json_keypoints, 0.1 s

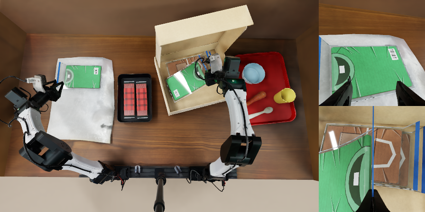R 491 -230 160, 52 29 -81, 37 -93 -10, 1. L 434 501 148, 80 -35 -48, -23 -93 30, 45. Camera 154 0 1056, 18 0 -98, 1 -100 0
{"right": {"points": [429.4, -265.2, 256.5, 487.6, -220.6, 160.9, 495.3, -240.0, 158.8]}, "left": {"points": [337.1, 543.6, 205.3, 426.2, 471.4, 157.5, 441.0, 531.6, 138.2]}}

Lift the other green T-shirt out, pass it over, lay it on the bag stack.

{"right": {"points": [413.3, -261.6, 321.2, 479.0, -210.1, 234.5, 488.3, -227.8, 233.3]}, "left": {"points": [324.9, 507.7, 239.4, 406.9, 427.7, 190.8, 431.9, 487.7, 179.1]}}
